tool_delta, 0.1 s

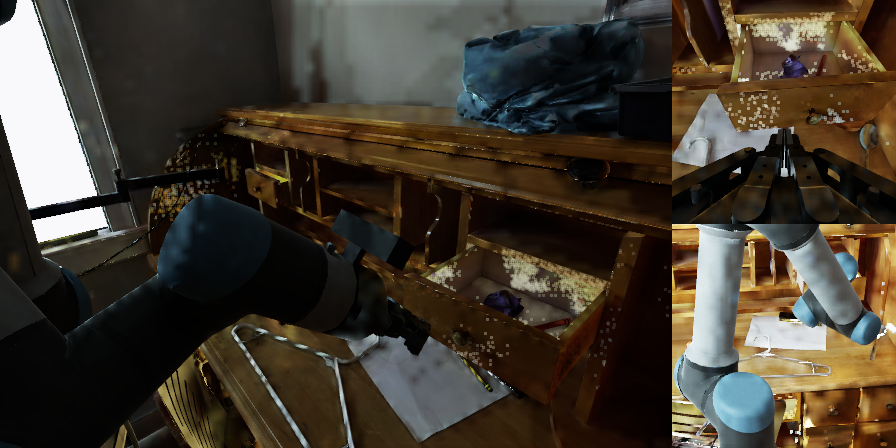R 80 292 350, 64 64 42, 54 0 -84, 1. Camera 504, -2 39 92, 100 6 0

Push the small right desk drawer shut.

R507498512500500500499
